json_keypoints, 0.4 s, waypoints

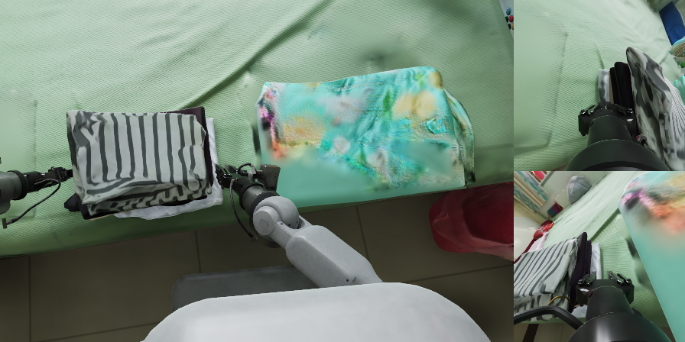R 474 50 22, 63 41 -65, 3 -86 -52, 30. L 486 427 27, 36 -46 -81, 4 -86 51, 10. Camera 116 -14 1152, 29 -2 -96, -8 -100 0
{"right": {"points": [398.5, 0.5, 100.2, 473.8, 71.4, 34.5, 475.1, 28.8, 8.9]}, "left": {"points": [442.9, 482.8, 124.3, 487.0, 414.2, 34.9, 485.9, 440.2, 19.6]}}

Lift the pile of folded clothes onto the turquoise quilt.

{"right": {"points": [397.6, 7.7, 99.6, 472.9, 66.3, 26.2, 473.6, 49.2, 15.9]}, "left": {"points": [443.0, 483.0, 124.2, 486.8, 418.6, 32.4, 486.1, 435.8, 22.2]}}
